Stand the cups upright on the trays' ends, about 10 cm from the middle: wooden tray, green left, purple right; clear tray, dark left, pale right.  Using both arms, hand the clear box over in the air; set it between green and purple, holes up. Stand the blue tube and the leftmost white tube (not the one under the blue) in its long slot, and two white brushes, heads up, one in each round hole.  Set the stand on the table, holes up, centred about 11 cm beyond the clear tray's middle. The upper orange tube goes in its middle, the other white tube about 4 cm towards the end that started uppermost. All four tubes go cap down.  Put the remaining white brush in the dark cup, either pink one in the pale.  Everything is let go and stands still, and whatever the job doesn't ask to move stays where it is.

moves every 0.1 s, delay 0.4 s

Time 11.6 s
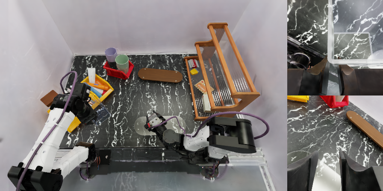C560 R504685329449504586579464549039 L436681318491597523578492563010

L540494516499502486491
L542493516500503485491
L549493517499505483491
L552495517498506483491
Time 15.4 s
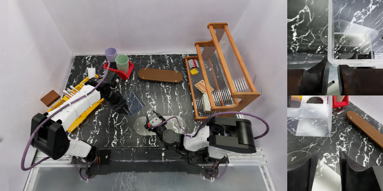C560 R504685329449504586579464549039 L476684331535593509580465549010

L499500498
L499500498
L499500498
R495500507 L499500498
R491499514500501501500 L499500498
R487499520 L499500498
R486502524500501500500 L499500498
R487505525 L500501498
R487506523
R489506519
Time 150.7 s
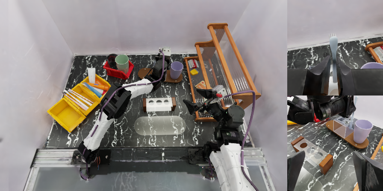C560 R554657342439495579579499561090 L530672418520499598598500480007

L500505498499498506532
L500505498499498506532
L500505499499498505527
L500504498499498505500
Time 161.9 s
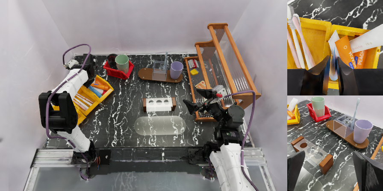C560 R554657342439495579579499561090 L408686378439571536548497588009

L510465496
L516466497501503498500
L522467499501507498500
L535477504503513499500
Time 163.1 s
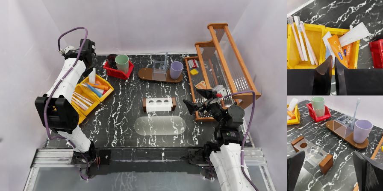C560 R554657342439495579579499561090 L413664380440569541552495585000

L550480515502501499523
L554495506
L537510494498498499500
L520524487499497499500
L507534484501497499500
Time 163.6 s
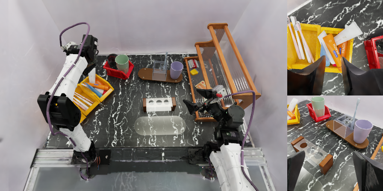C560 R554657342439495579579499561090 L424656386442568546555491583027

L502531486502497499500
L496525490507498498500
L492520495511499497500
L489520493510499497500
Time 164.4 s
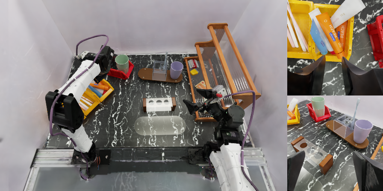C560 R554657342439495579579499561090 L429674376442570541555496584027

L493507503505502497500
L495506502504502497500
L495509499503502497500
L496508498503502497500
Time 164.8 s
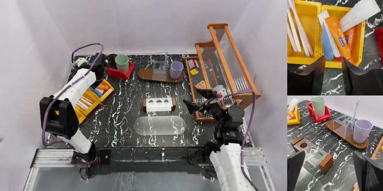C560 R554657342439495579579499561090 L422678374440568543553493585027

L497507499503503497500
L498506500503503497500
L497506500503502497500
L498507500502502497500
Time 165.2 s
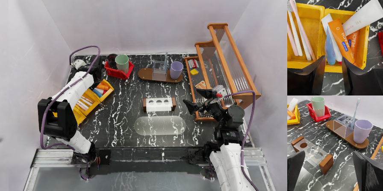C560 R554657342439495579579499561090 L419680373440567544553492585027

L500505500502502497500
L502504500502502497500
L503502501502502497500
L503502500502502497500
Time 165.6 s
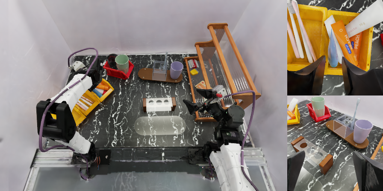C560 R554657342439495579579499561090 L417682373440567544553492584027

L503502500502502497500
L504502500502502497500
L504502500502502497500
L504502500502502497500
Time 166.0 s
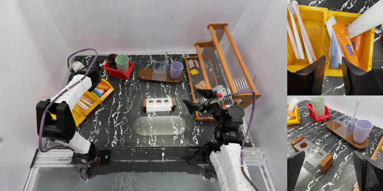C560 R554657342439495579579499561090 L417682373440567544553492584027

L504503500502502497500
L504503500502502497500
L504503500502502497500
L504502500502502497500
L504502500502502497500
L504502499502502497500
L504502499501502497500
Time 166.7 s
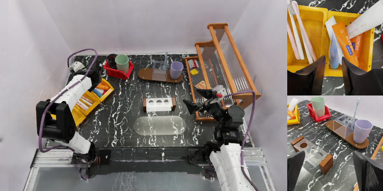C560 R554657342439495579579499561090 L417682373441567545553491584027

L504502499501502497500
L504502500501502497500
L504502500501502497500
L504502500501502497500
L504502500501502497500
L504502500501502497500
L503502500502501497500
L502501500
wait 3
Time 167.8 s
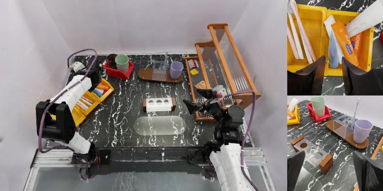C560 R554657342439495579579499561090 L418683373443568546555490583027

hold
L495507504501499502500
L490512507502498504500
L485516511502498504500
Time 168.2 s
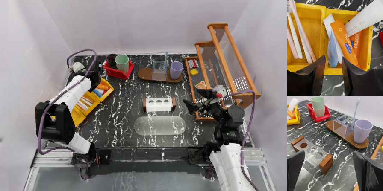C560 R554657342439495579579499561090 L418682373443568546555489583027

L482518513501499504500
L483516514501499504500
L487515512500500503500
L493511509
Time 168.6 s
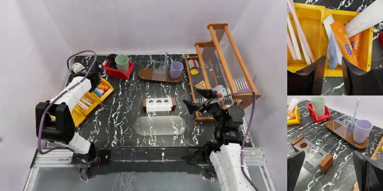C560 R554657342439495579579499561090 L416685373443567547554488583027

L497507506
L499507504
L500508502
L500508501497500501500
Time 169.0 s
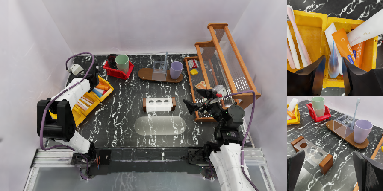C560 R554657342439495579579499561090 L412688376441565548553487584027

L500509501497500501500
L499509501497500501473
L500508501497500501473
L500508501497500501483
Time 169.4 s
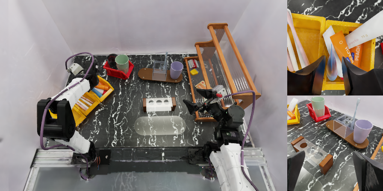C560 R554657342439495579579499561090 L412687377441564549554486583027

L500508501497500501487
L500508501497500501487
L500508501497500501487
L500508501
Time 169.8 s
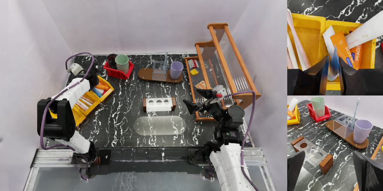C560 R554657342439495579579499561090 L412687377441564549554487583014

L500507500
L501499500
L501491499
L502483499
L502476499
L502466499
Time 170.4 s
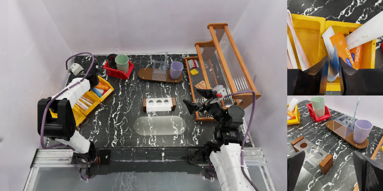C560 R554657342439495579579499561090 L411688378440564548554487583014

L502460498
L502455497
L502452496
L512452499502505501490
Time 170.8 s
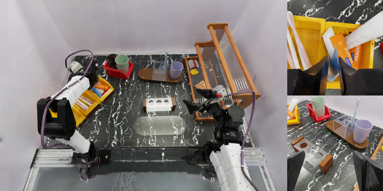C560 R554657342439495579579499561090 L412684378440565547554489584014

L523454502504510501490
L536463506506516502490
L545469509507520502490
L540473510508518502490
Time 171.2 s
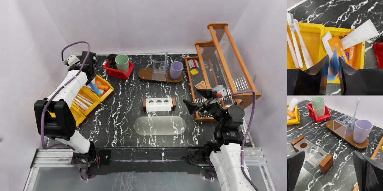C560 R554657342439495579579499561090 L412671379441565548555489583014

L540474515510519501490
L542475517511520501490
L539477516511518501490
L543477516511520501490
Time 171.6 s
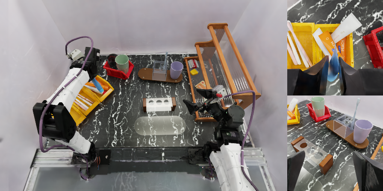C560 R554657342439495579579499561090 L424666381448562559568489572014

L544477517512520500490
L540477516511519500490
L543475517512520500490
L546474518513521500490
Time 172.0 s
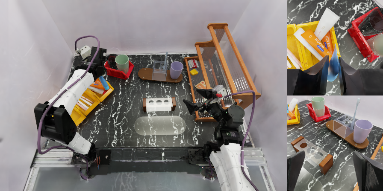C560 R554657342439495579579499561090 L435664386459558570580487559014

L542476517512519500490
L546477517512520500490
L547478518511521500490
L544481517510520500490
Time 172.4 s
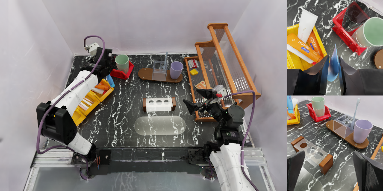C560 R554657342439495579579499561090 L444661389470554578588485545014

L548481519511521500490
L550478520512522499490
L547475519512520498490
L550471520513522498490
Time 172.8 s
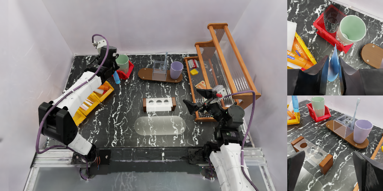C560 R554657342439495579579499561090 L456659393485548586595484525014

L553466521514523498490
L549464520514521498490
L553463519515522498490
L554464519515523498490
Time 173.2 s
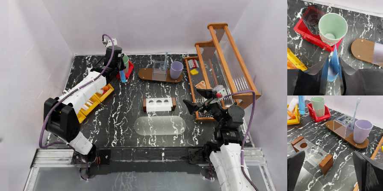C560 R554657342439495579579499561090 L466660396498546589598485510014

L550465517514521497490
L552465517514522497490
L554464516514523497490
L550463514514521497490
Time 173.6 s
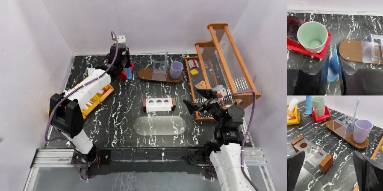C560 R554657342439495579579499561090 L477657401514541590599486491014

L553463514515523497490
L554463512515524497490
L550464512514522497490
L552463511514523497490
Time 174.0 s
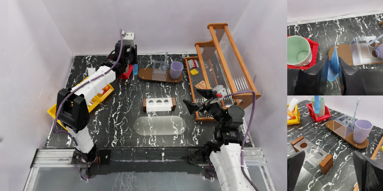C560 R554657342439495579579499561090 L489655406530536588595488473014

L554463510514524497490
L550464508514523497490
L549468505513523498490
L546472502511522499490
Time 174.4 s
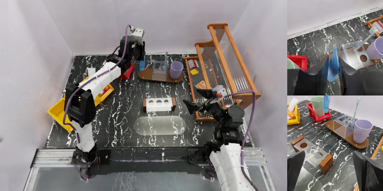C560 R554657342439495579579499561090 L500653411545532584589490456014

L543473502510520499490
L535476498508517499490
L527486494506513499490
L521492493505511499490
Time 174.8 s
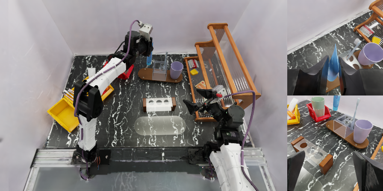C560 R554657342439495579579499561090 L512648416559525577580494440014

L519494494505509498490
L518494495506508498490
L517491496506507497490
L516489495507507496490
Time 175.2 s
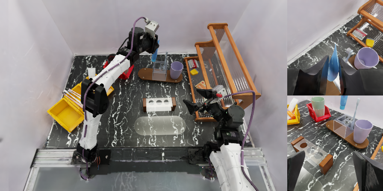C560 R554657342439495579579499561090 L518648418567523571573497432014

L514490495506506496490
L513493495506505496490
L512492495506505497490
L512488496506505496490
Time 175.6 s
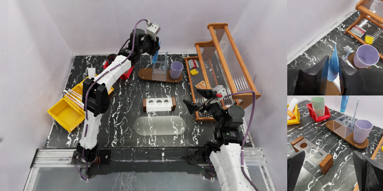C560 R554657342439495579579499561090 L520651418569524569571497430014

L512482496507505496490
L512481496507504496490
L512482495506504496490
L512483495506504496490
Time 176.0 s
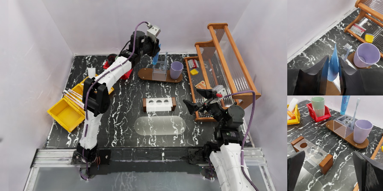C560 R554657342439495579579499561090 L520654418569525568571497429014

L511483495506504496490
L511483495506504496490
L511483495505504497490
L511482495505504497490
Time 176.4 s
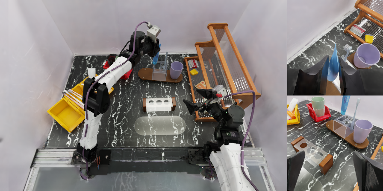C560 R554657342439495579579499561090 L520653418569524568570498429014

L511482495505504496490
L511482495506504496490
L511482495505504496490
L511482495505504496490
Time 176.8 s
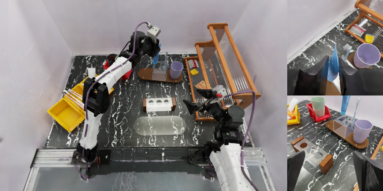C560 R554657342439495579579499561090 L521654418570523568570498429014

L511482495505504497490
L511482495505504497490
L511482495505504496490
L511482495505504496490
L511482495505504496490
L511482495505504497490
L511482495505504497490
L510482496505504497490
L509482496505503497490
L508482497505503497490
L508482497505503497490
L508483497505503497490
L507486497504505495490
L507489497502507493490
